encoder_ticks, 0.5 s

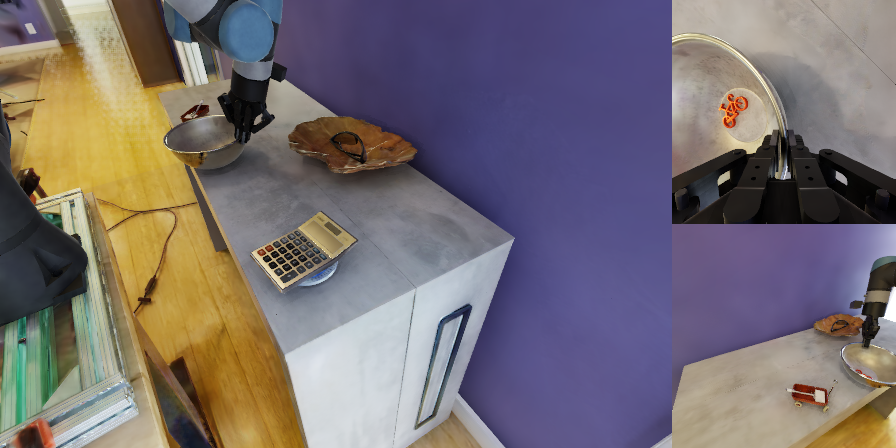R joints -176 -71 122 -129 -73 -38, 418 235 79, -22 28 -93, 60 -71 -36, 6. Camera 197 -531 436, 39 66 -64, 84 -54 -4
44,1243,3435,586,1218,1613,6

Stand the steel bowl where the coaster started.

43,1247,3439,583,1217,1613,0
